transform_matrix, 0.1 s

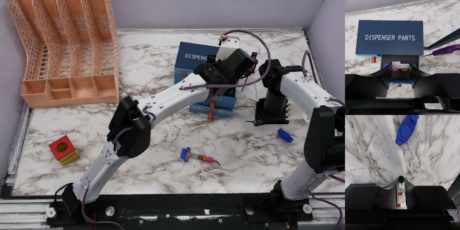R 281 -276 65, -4 -17 -99, -98 22 0, 17. L 409 -138 148, 81 -13 -57, -17 -99 -1, 50. Camera -178 32 917, 50 -1 -87, -2 -100 1
right matrix: -0.216 -0.976 -0.040 0.281 -0.961 0.220 -0.167 -0.276 0.172 0.002 -0.985 0.065; gripper: 0.017
left matrix: 0.560 -0.167 0.811 0.409 -0.103 -0.986 -0.132 -0.138 0.822 -0.009 -0.570 0.148; gripper: 0.050

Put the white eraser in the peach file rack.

right matrix: -0.216 -0.976 -0.039 0.281 -0.961 0.220 -0.167 -0.276 0.172 0.001 -0.985 0.065; gripper: 0.000
left matrix: 0.554 -0.164 0.816 0.405 -0.090 -0.987 -0.137 -0.140 0.827 0.002 -0.562 0.156; gripper: 0.009
